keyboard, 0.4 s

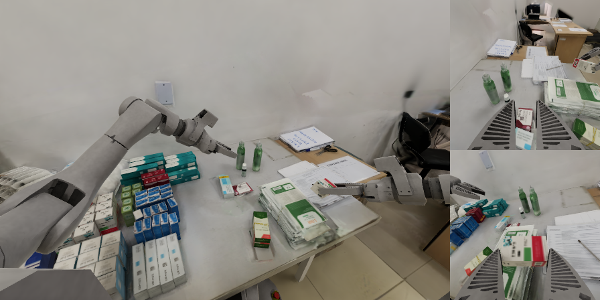R 390 449 500, -64 53 56, 76 29 59, 94. L 33 380 629, 71 59 39, 49 0 -87, 41. Base. Camera 613, 1 51 86, 100 -2 0

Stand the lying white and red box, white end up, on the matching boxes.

R> a87 r30 w3 k5 e3 j20 x4 L> a38 r11 s62 i1 e9 l2
